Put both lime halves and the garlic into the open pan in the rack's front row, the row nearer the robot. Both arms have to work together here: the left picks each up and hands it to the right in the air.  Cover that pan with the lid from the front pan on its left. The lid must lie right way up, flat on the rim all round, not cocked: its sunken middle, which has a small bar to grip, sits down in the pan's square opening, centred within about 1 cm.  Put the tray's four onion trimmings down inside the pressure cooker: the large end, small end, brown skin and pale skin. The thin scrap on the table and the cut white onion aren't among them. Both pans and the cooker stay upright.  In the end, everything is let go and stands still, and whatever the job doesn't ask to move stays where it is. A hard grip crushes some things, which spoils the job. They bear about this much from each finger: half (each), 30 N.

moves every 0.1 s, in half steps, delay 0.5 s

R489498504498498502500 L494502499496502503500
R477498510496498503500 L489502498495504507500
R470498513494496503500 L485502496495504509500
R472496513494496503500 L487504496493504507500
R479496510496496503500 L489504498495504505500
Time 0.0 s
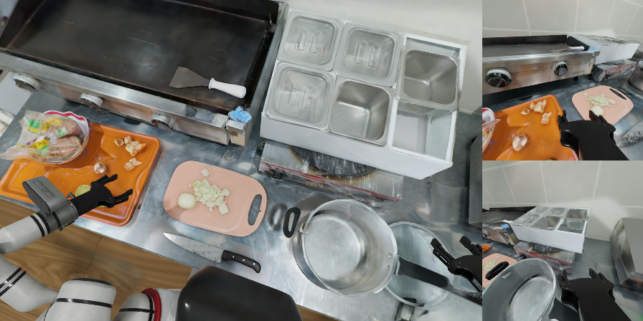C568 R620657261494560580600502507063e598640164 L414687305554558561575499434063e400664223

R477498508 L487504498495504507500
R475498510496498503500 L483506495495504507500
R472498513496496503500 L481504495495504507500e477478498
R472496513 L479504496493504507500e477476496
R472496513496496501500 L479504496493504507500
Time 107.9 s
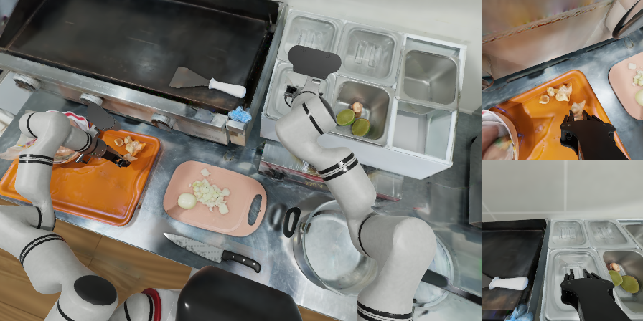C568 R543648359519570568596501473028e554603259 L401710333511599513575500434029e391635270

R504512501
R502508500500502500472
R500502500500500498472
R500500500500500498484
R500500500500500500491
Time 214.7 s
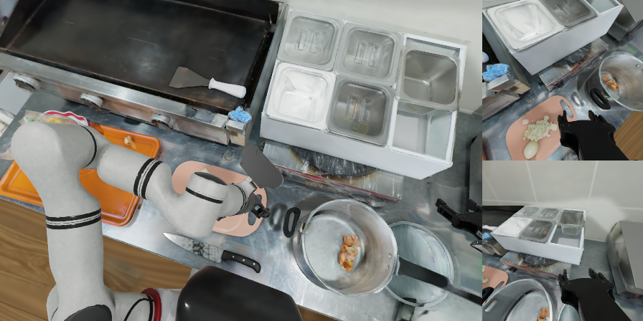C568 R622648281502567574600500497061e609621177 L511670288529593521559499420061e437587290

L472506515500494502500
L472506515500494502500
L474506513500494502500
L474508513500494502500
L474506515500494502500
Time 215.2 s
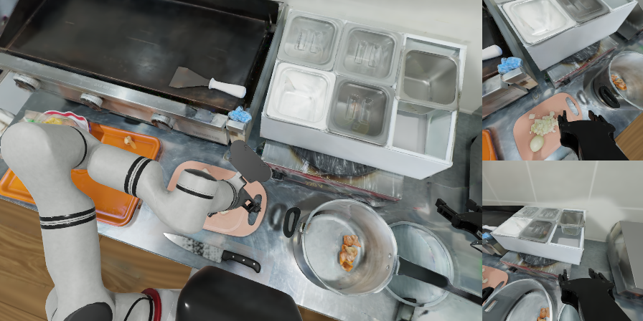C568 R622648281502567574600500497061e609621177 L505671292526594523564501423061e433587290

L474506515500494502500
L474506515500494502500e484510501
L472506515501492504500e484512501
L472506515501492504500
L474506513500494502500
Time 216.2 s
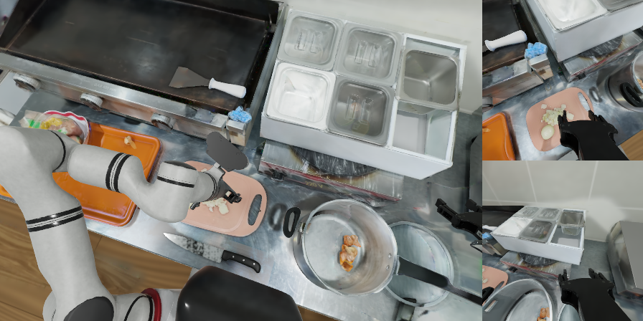C568 R622648281502567574600500497061e609621177 L492674298519595525572504431061e424589289

L472506515500494502487
L472506513500494502487
L472508513500494502487
L474508513502494502491
L472506515502494502495
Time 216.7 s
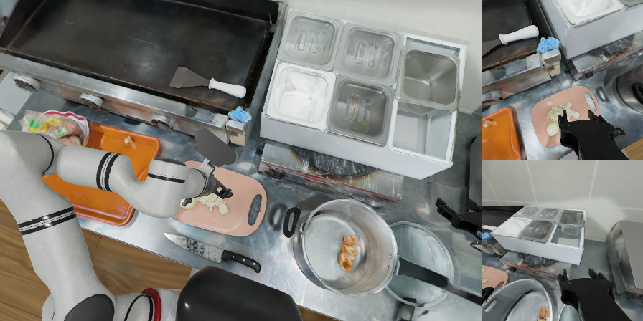C568 R622648281502567574600500497061e609621177 L485676301516595526576505435058e420589288

L474506515500494502500e481512497
L474506515500494502500e481512497
L474508513500494502500
L474506513
L474506513500496500500
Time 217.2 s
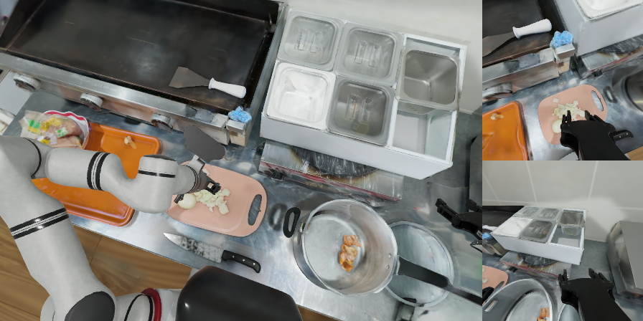C568 R622648281502567574600500497061e609621177 L479677304514595528579506439039e415589287

L472506513500494502500
L472506515502494502500
L472506515502494502500
L474506513500494502500
L476506512500494502500
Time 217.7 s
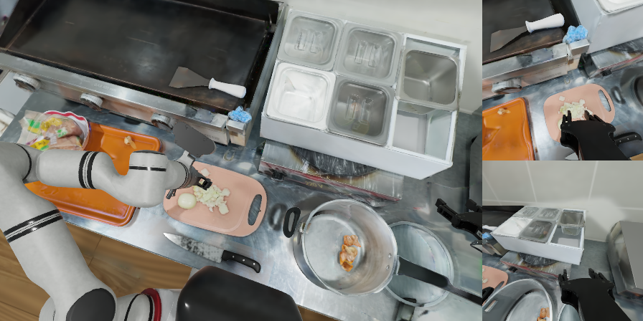C568 R622648281502567574600500497061e609621177 L472679308511595528582508443039e411591285

L474506513
L472506515502494500500
L470506515502492500500
L472506513
L472508513500496502500e483510493
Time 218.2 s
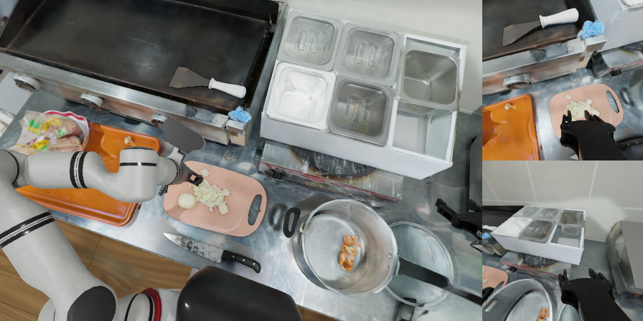C568 R622648281502567574600500497061e609621177 L466680311508595529585509447039e406591283

L472506515500494502500e485512493
L476506512500494500500
L475506510
L474506515502496500500
L472506515502494502500
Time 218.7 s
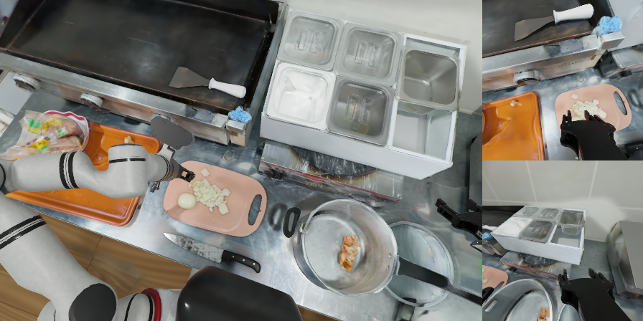C568 R622648281502567574600500497061e609621177 L459682314507595530587509451039e402590280

L472506515
L472506513502496500500
L472506513502494500500
L472506513500494500500
L474506515
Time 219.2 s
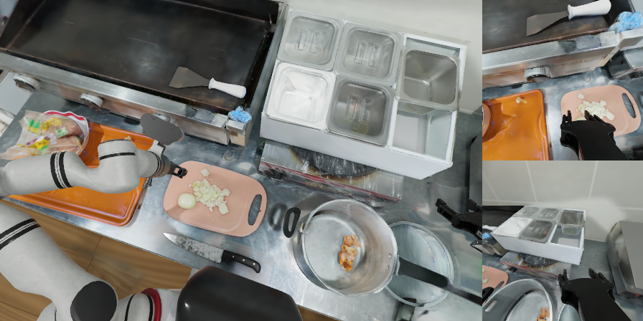C568 R622648281502567574600500497061e609621177 L452684317505595531589510455039e398592277

L471506511500496500500
L471506511502496500500
L471506511502494500500
L472506513
L472506513502496500500
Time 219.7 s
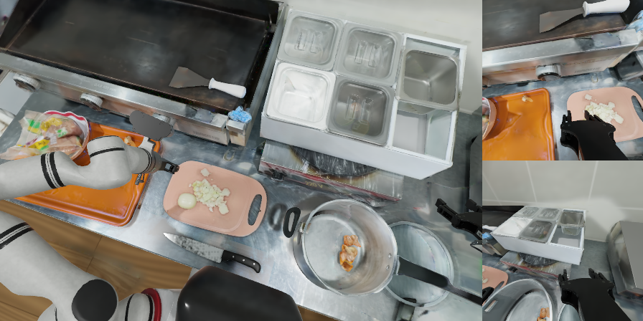C568 R622648281502567574600500497061e609621177 L446685320504595532591510459039e396591274

L472506513
L470506513502496500500e488510490
L473506511e488510492
L473508511500496500500
L476508512
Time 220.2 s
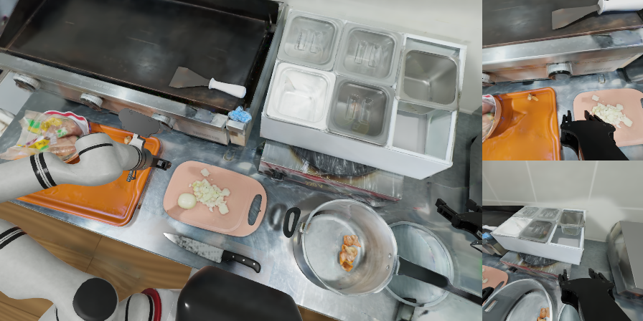C568 R622648281502567574600500497061e609621177 L439687323503594533592510462039e393591271

L476506512502496498500
L473506511
L472506513502496500500
L474506513
L474506513502496500500
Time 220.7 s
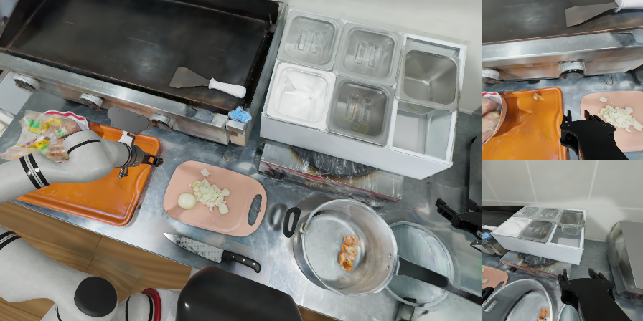C568 R622648281502567574600500497061e609621177 L433688326503594534593510465039e390592268

L473506511
L473506511502498498500
L474508513502496498500
L474508513
L476508512502498498500
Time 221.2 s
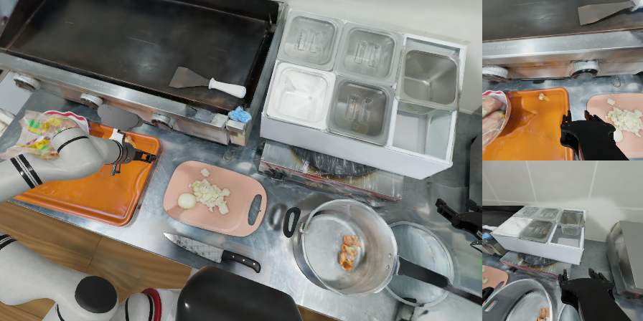C568 R622648281502567574600500497061e609621177 L426689330503594535594510468039e388592266

L475510510501496496500
L475508510
L478508512502496498500
L480508512
L480508512502498498500e489518494
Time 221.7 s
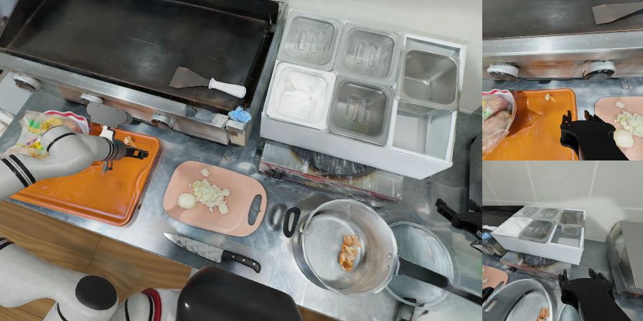C568 R622648281502567574600500497061e609621177 L420691333502593537595509470039e387592264

L480510514503498495500e488520492
L475514510
L475512510502496498500
L480510514
L480510514501498496500
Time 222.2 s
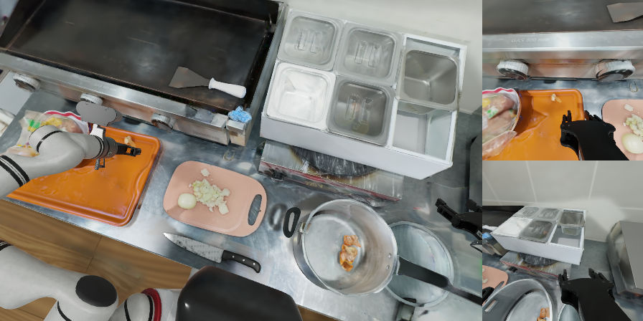C568 R622648281502567574600500497061e609621177 L413692336503592538596508473039e386594262

L480510514501498496500
L480510512501496496500
L484514511503496495500
L484516513
L482518513501498496500
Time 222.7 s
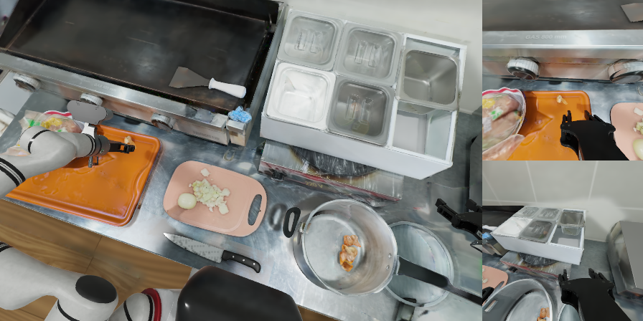C568 R622648281502567574600500497061e609621177 L407695340504591540597506475039e384598261

L484514515
L488516512501498496500
L492514512503498495500
L492512510
L489510508
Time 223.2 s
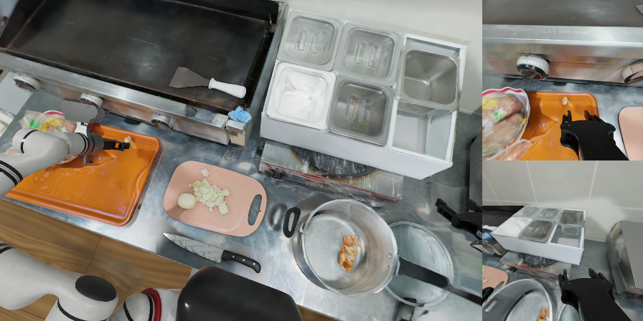C568 R622648281502567574600500497061e609621177 L401698343506590542597504477039e382602261

L491510508502498498500
L495510507e495522497
L495508507
L497510505
L501510504502500498500
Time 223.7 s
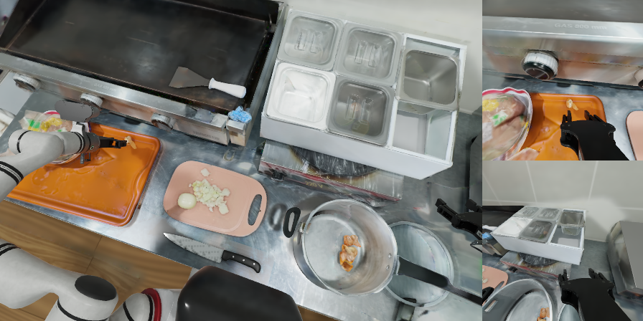C568 R622648281502567574600500497061e609621177 L398700346507589544598502479039e382606261

L503510506
L501510504
L503510504
L503510506
L501510506
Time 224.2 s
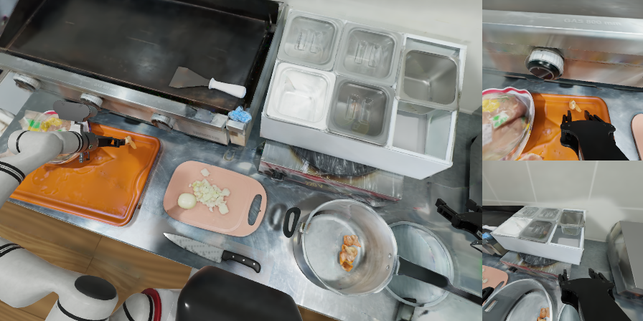C568 R622648281502567574600500497061e609621177 L396702348508589545598501480039e381610261

L501510506
L503510504
L503512504
L501510506502500498500
L501508504
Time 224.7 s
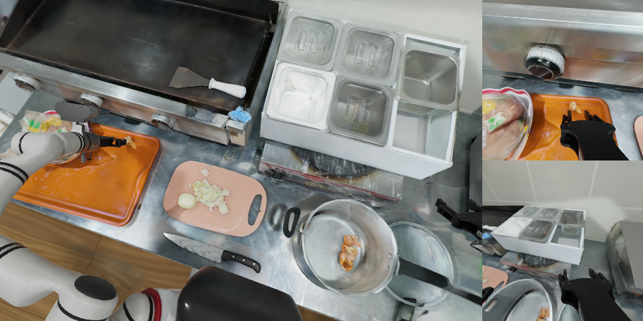C568 R622648281502567574600500497061e609621177 L396705350509589546598501480039e382612262

L502504502
hold
hold
hold
hold
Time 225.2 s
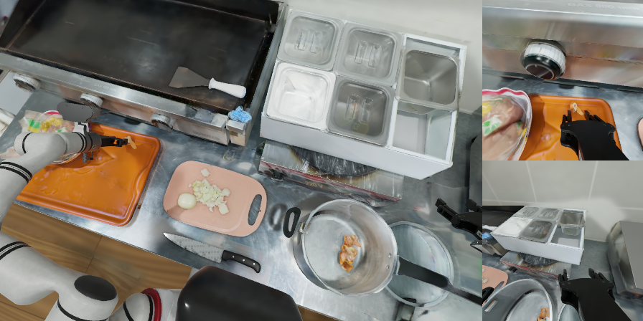C568 R622648281502567574600500497061e609621177 L396707351509588546598500480039e382615263

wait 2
L501510508
L503518516
L507524517
L506516511
L504518510
L500524510
L503524508
L504524510
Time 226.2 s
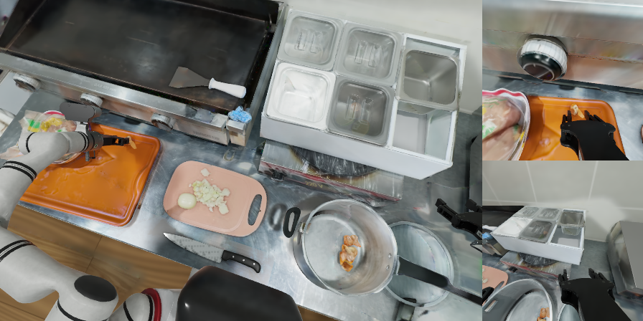C568 R622648281502567574600500497061e609621177 L396709353510588547598500481039e383617264

L502524514
L504522510
L505518507
L501518508
L501512504498500502494
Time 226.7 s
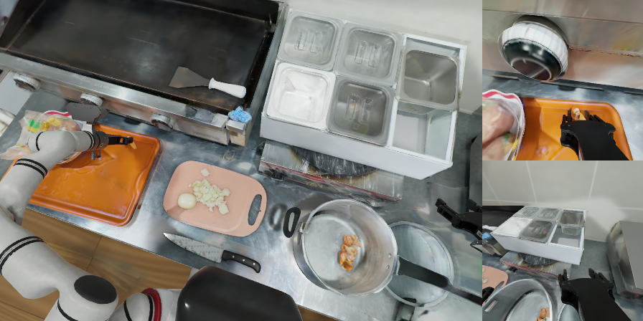C568 R622648281502567574600500497061e609621177 L397714356510588546598500481039e386622267

L502504500498500500494
L502500500500500500487
L500502500500500500487
L498502498500500500487
L498502498500500500487
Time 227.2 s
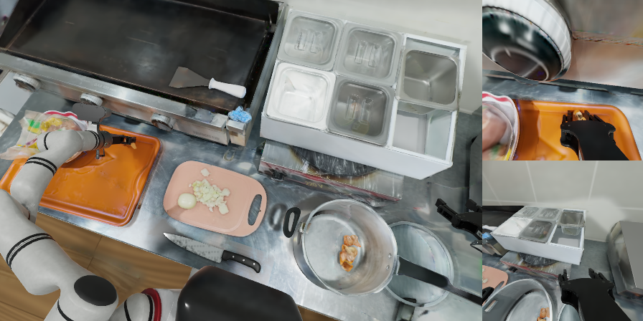C568 R622648281502567574600500497061e609621177 L397719359509588546598500481038e388626270

L500502500500500500488
L500500500500500500494
L500492500500500500494
L500482500500500500494
L496468501500500502504
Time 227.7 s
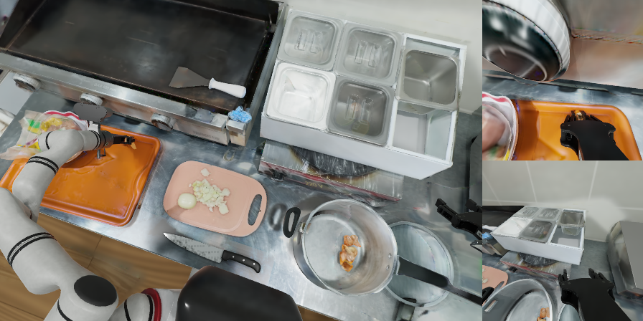C568 R622648281502567574600500497061e609621177 L397719359509588546598500480020e389627271

L496458499
L493454497
L491454495
L494470499
L496488501e497502494
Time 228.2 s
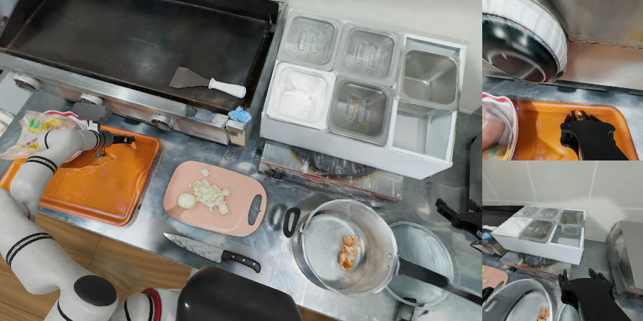C568 R622648281502567574600500497061e609621177 L398717358510588546598500480020e388625270

Le499508496
hold
L498502498
hold
hold
